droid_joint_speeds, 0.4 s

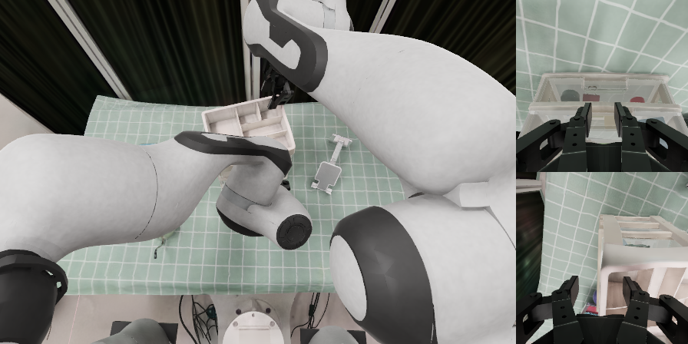R joints 9 23 3 -95 16 115 31, 630 -60 247, -9 26 -96, -95 -32 0, 50. L joints 7 20 -48 -138 86 137 5, 432 -46 96, 55 18 -81, -32 95 -1, 26. Camera 166 -40 848, 38 0 -93, 3 -100 1

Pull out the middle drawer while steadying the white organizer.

[0.00, 0.00, 0.00, 0.00, 0.00, 0.01, 0.00, 0.41, 0.00, -0.01, 0.00, 0.00, -0.01, 0.01, 0.01, 0.69]
